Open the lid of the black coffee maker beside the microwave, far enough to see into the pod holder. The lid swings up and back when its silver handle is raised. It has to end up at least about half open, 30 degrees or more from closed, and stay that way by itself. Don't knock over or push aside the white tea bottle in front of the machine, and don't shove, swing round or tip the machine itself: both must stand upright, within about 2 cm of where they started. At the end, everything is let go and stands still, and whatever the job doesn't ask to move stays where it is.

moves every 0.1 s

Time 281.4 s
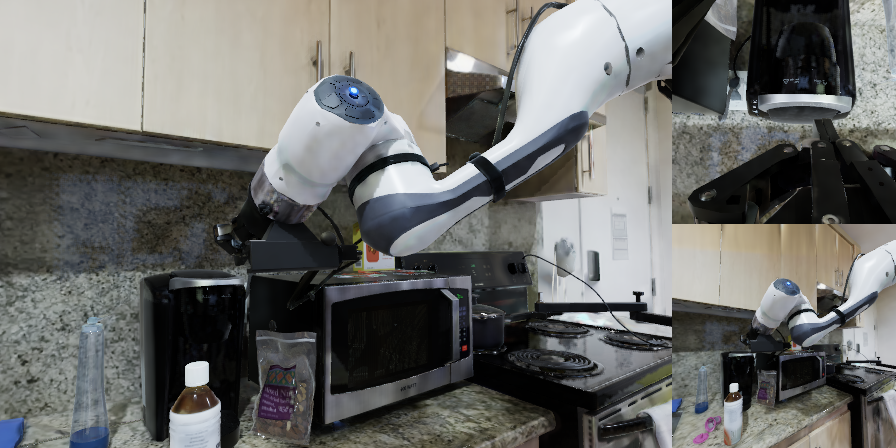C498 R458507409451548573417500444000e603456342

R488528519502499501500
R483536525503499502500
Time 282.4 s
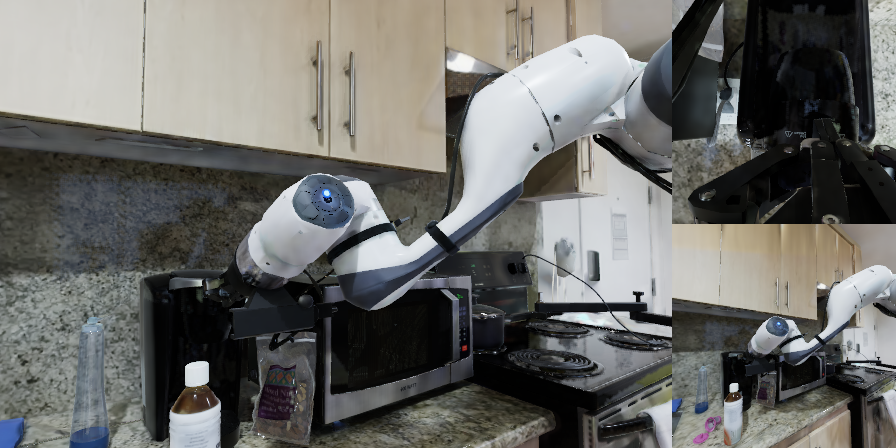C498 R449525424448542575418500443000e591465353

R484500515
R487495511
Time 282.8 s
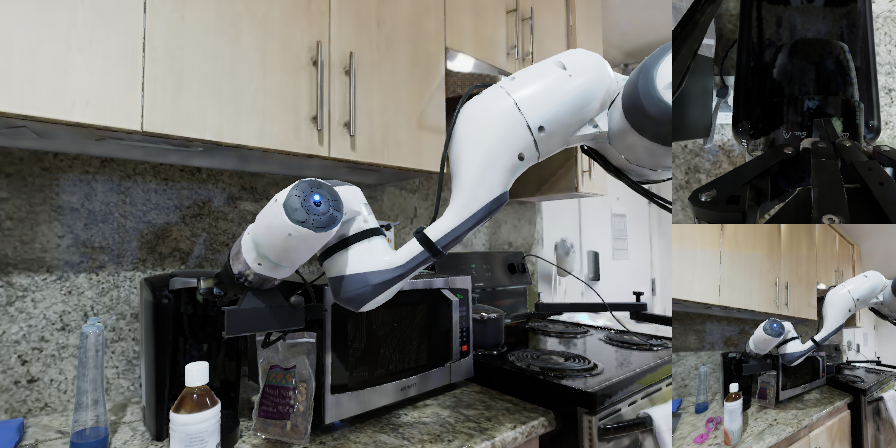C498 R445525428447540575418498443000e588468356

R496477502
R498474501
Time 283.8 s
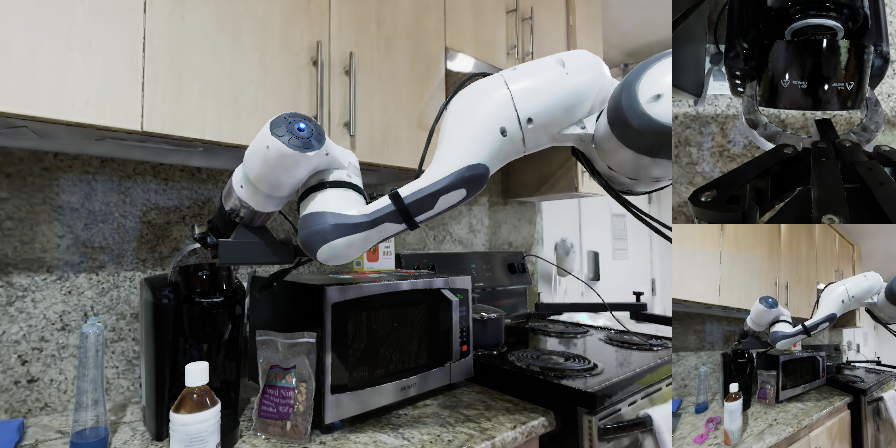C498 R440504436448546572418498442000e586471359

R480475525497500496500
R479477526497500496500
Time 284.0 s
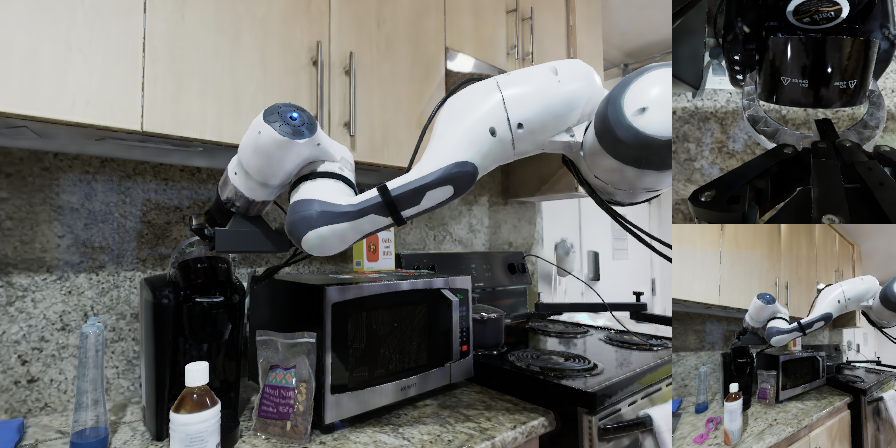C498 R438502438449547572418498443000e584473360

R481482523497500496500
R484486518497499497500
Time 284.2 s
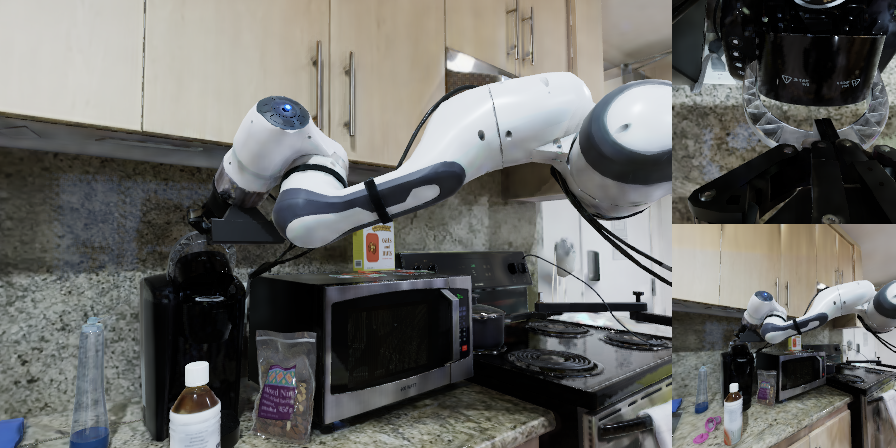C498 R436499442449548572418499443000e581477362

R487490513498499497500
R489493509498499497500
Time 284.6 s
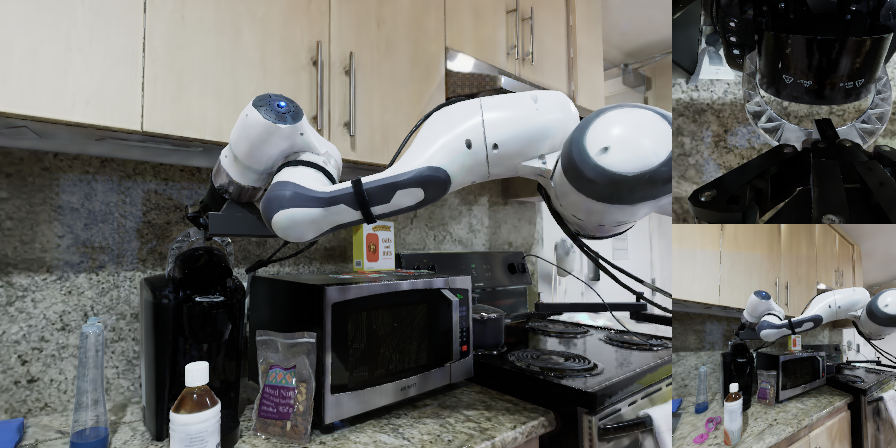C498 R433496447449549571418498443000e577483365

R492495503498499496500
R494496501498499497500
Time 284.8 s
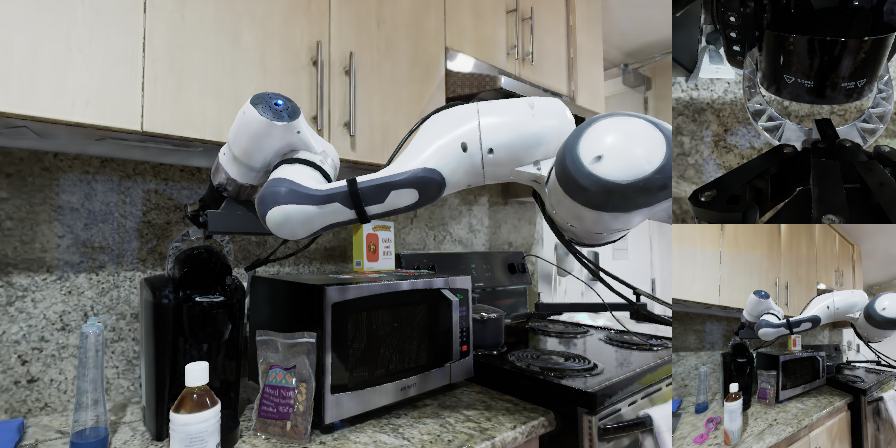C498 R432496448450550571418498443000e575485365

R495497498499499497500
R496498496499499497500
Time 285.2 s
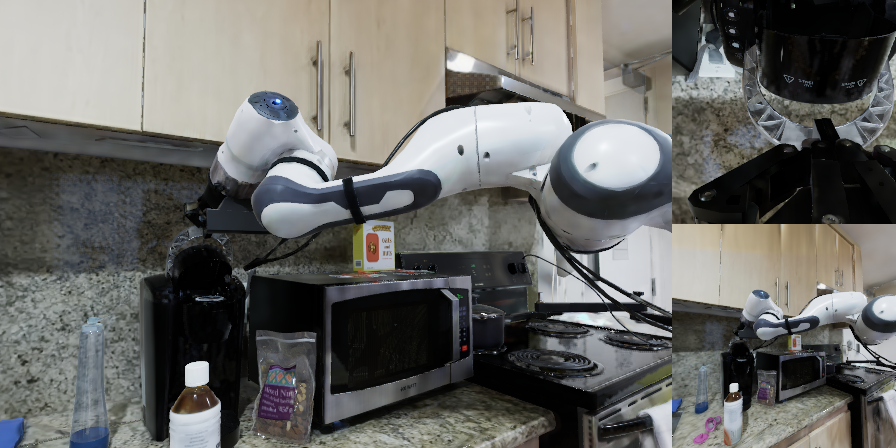C498 R432495448450550571418498443000e574487365

R497499495
R498501496
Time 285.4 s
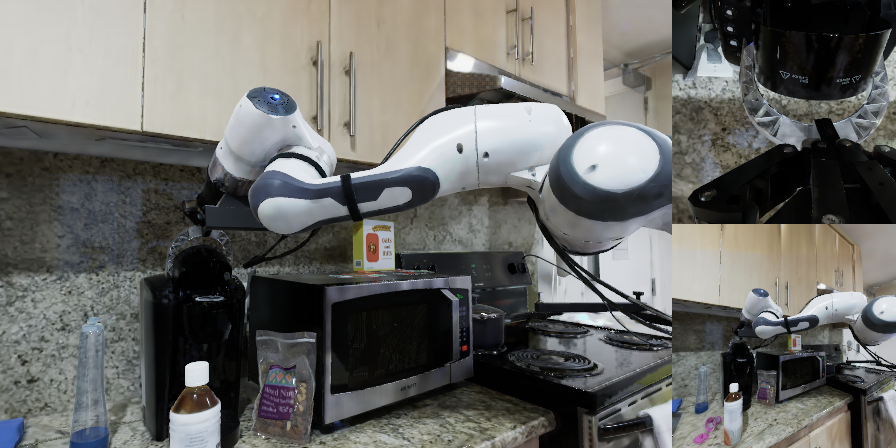C498 R431495447450551570418499443000e573487365

R499502498
R500503499
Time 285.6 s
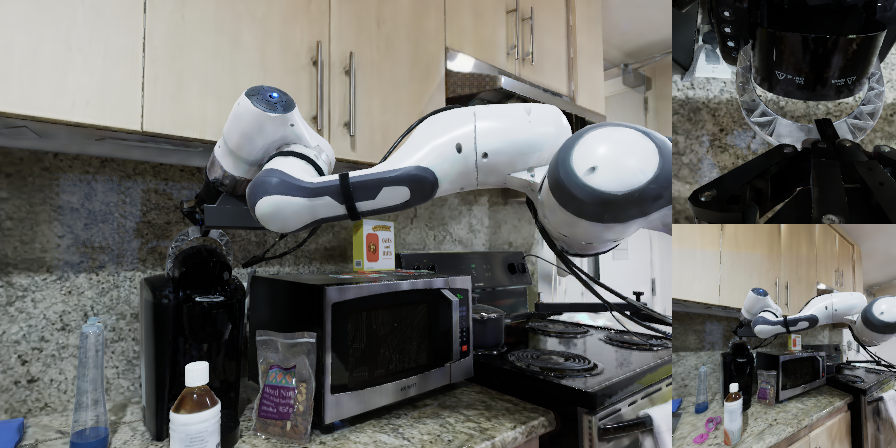C498 R431495447450551570418499442000e573488365

R501502501
hold
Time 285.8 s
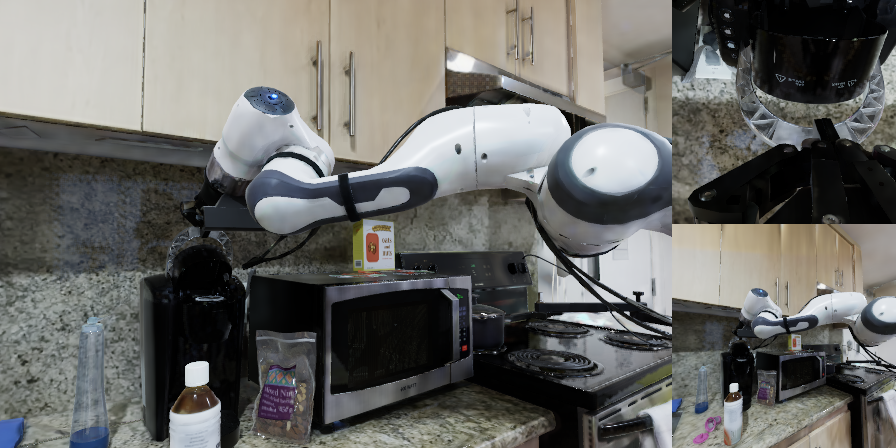C498 R431495447451552570418500442000e573488365

hold
hold
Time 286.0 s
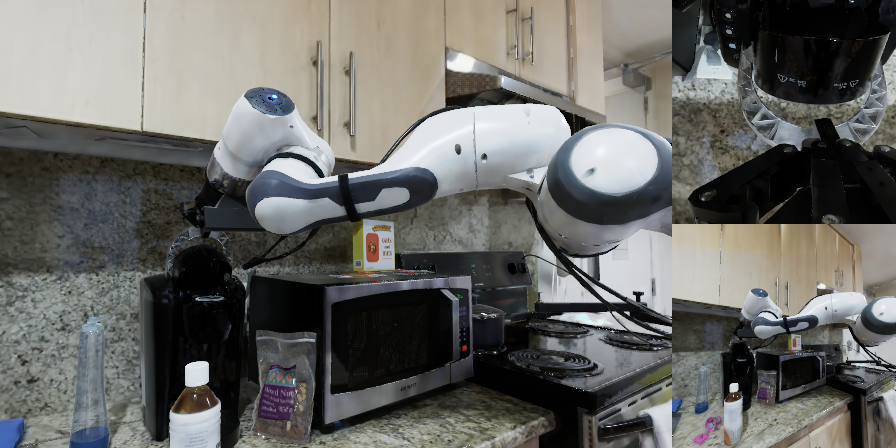C498 R431495447451552570418500442000e573488365

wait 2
R505498492
R510497486
R519495474500500500540
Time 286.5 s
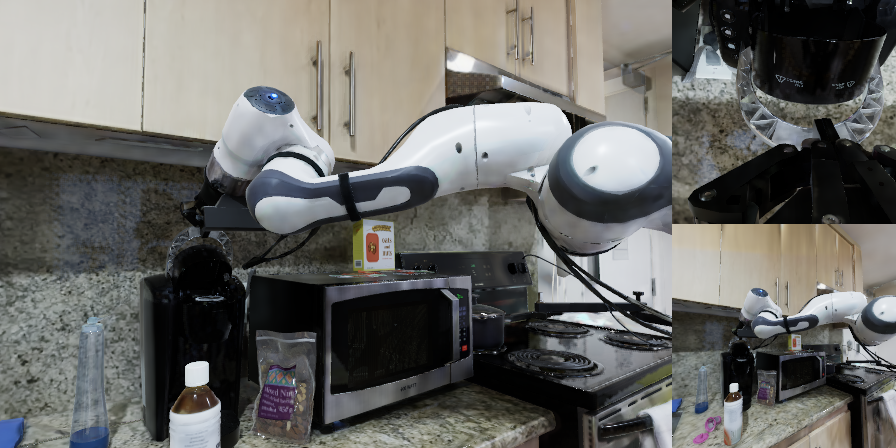C498 R431495446450552570419500442001e574486364

R528494463500500501540
R537493457500501501540
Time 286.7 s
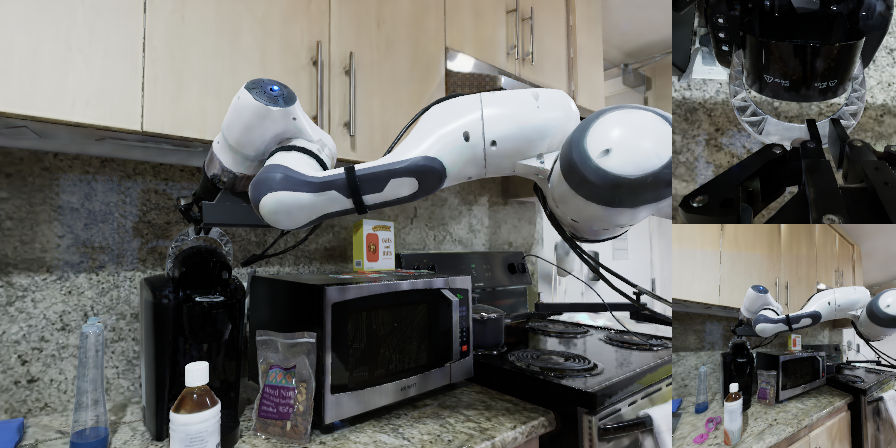C498 R432494441449552569419499441016e576482362

R545494455500501500540
R547497458501501499540
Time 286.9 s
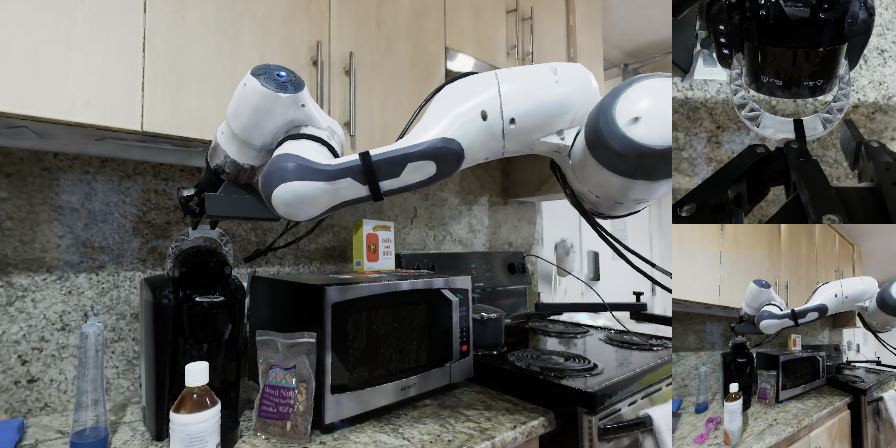C498 R435491435449552569419499441034e581475359

R546501462501501499540
R541504469501501499540
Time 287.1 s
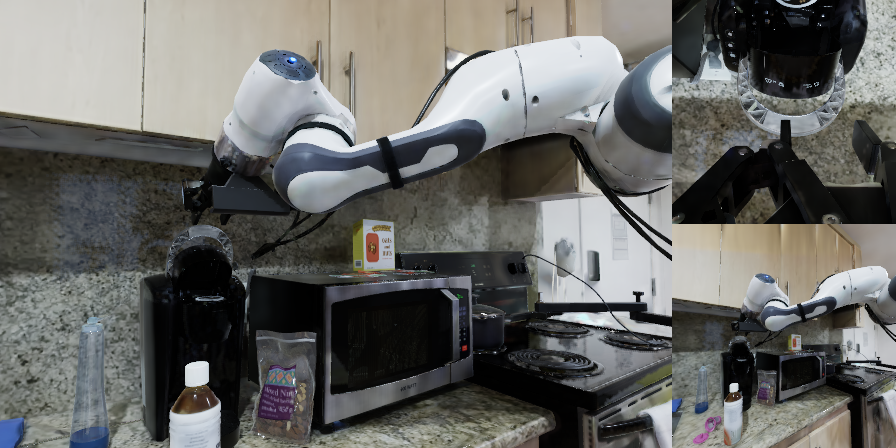C498 R439490431450552569419499441047e585470357

R535506475500501500540
R528507482500501501531
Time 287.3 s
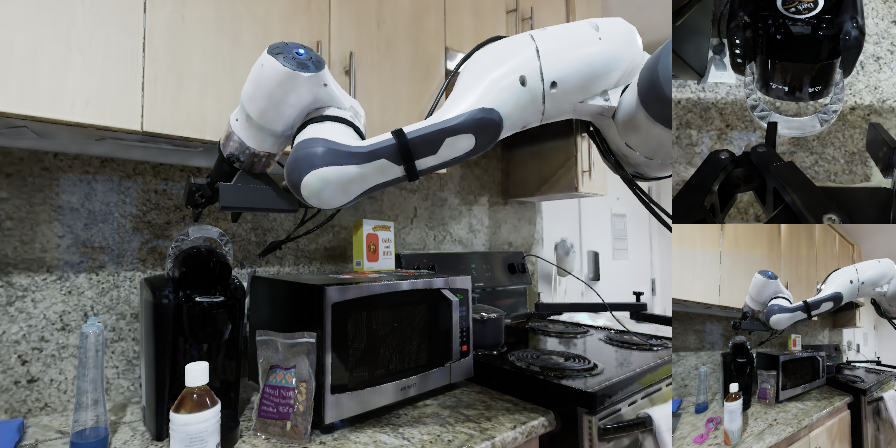C498 R442490427450552569419500442065e589466354

R522507487500501501522
R517507491500501501513
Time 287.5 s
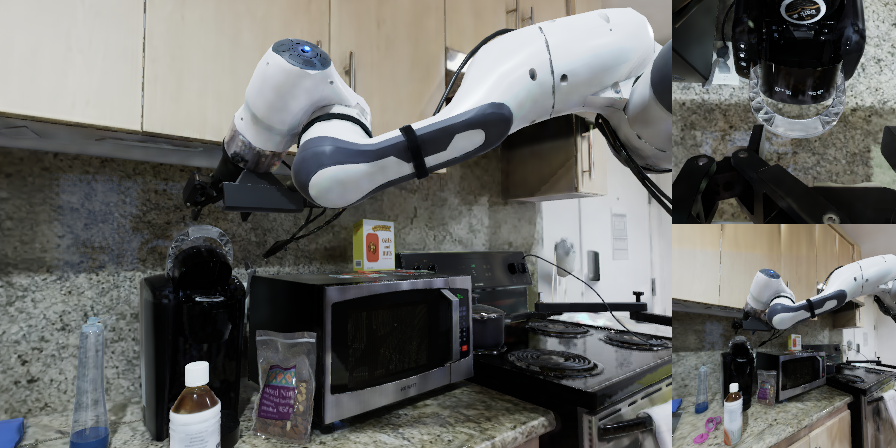C498 R445490425451552570418500442085e591464353

R513506493
R511506494
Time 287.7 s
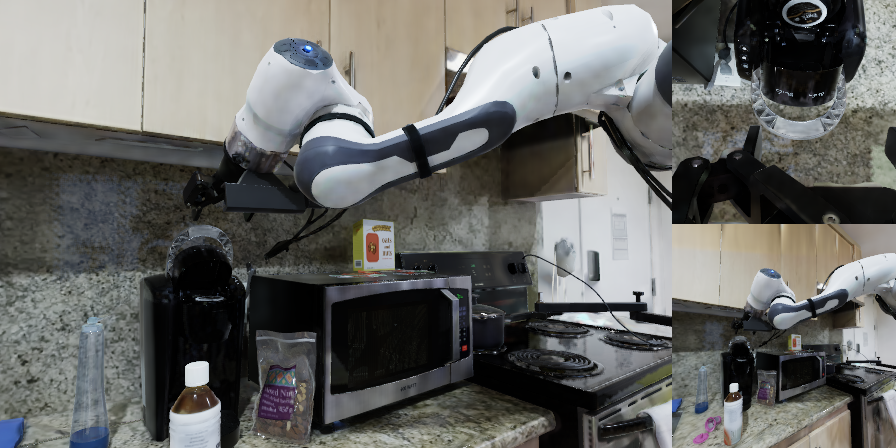C498 R446490425451552570418500443087e592464352

R510505495
R509504495
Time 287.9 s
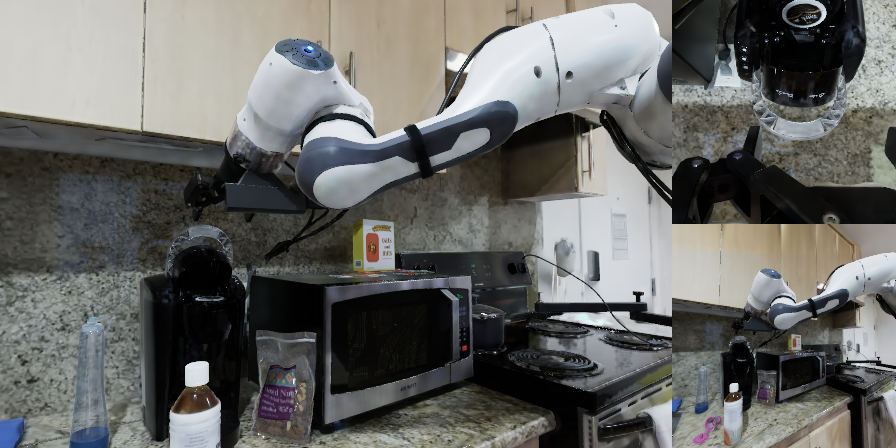C498 R446490425451552570418499443087e593463352

R508504496
R506505496
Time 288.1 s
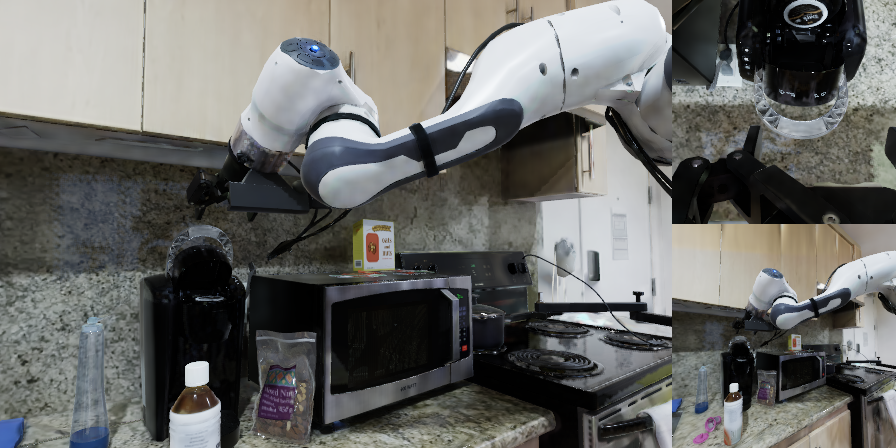C498 R447490424451552570418499443087e594462351

R504506497
R501504498
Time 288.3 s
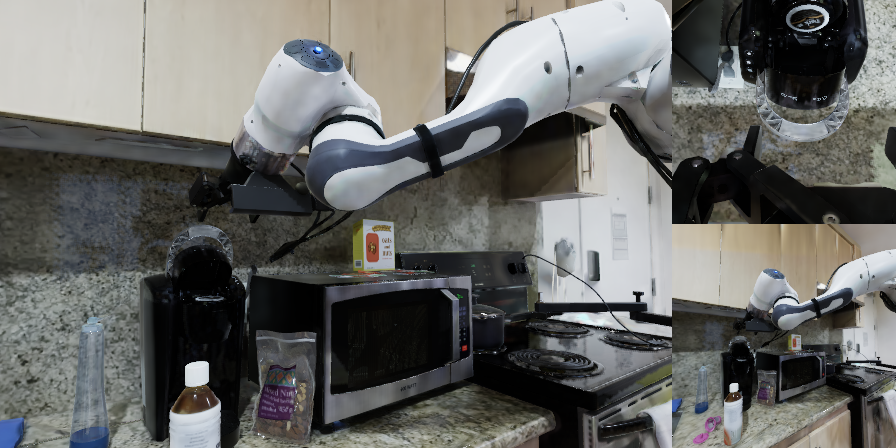C498 R448491424451552570418499443087e595462351

R499502500
R498500500
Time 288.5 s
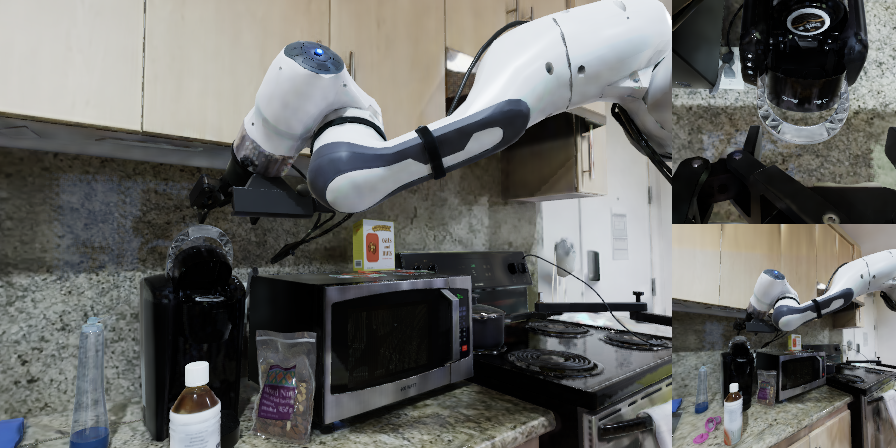C498 R449492423451552570418500443087e595461351

R497499501
R497499501
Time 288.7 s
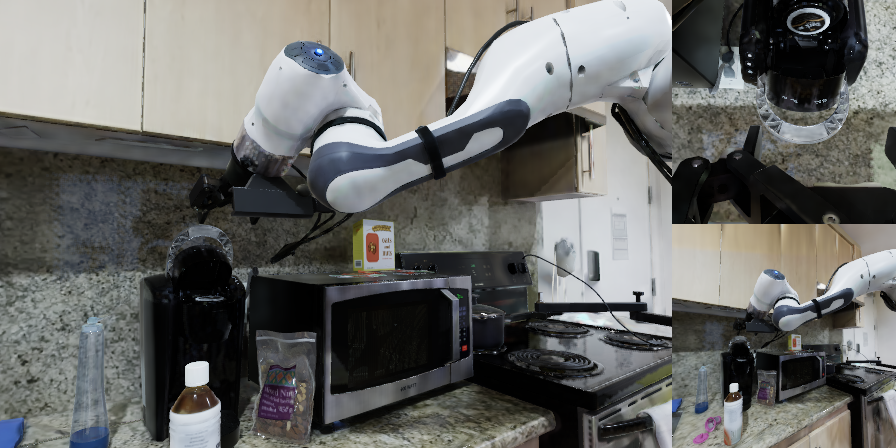C498 R448491423451552570418500443087e595461351

R498499501
R498499501
R498500501
R498500501
R498500501
R497500501
R497500501
R498499501
R498500501
R498500501
R498500501
R498500501
R498500501
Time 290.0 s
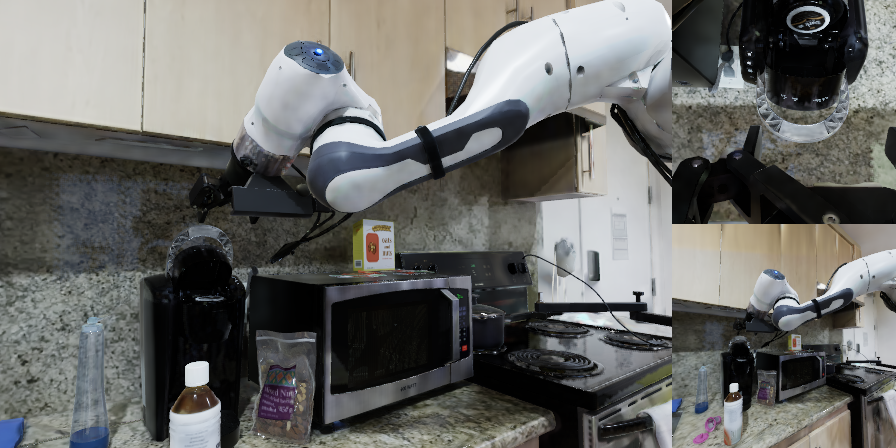C498 R448491424451552570418499443087e595462351

hold
hold
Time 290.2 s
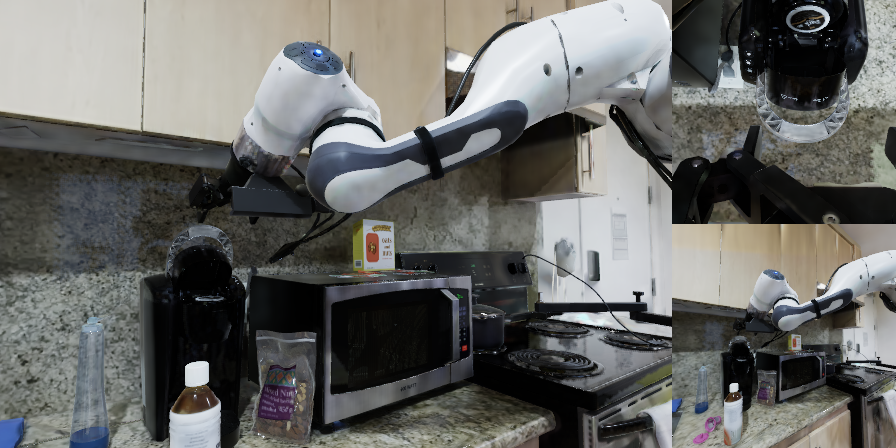C498 R448491424451552570418499443087e595462351

hold
hold
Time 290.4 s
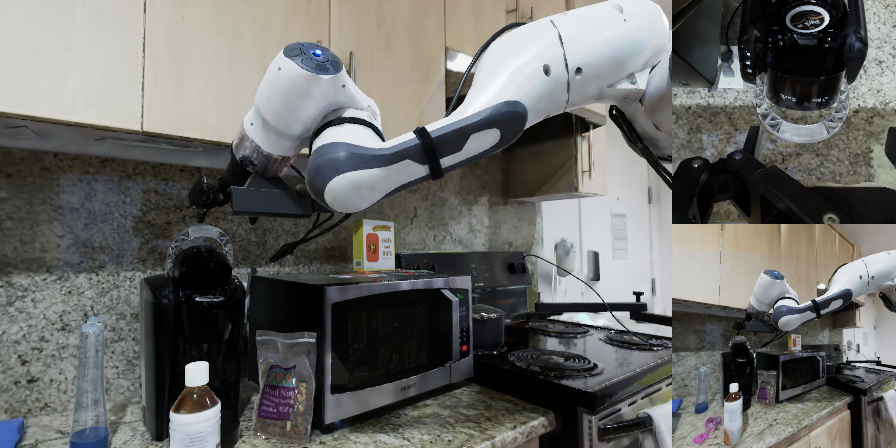C498 R448491424451552570418499443087e595462351

done
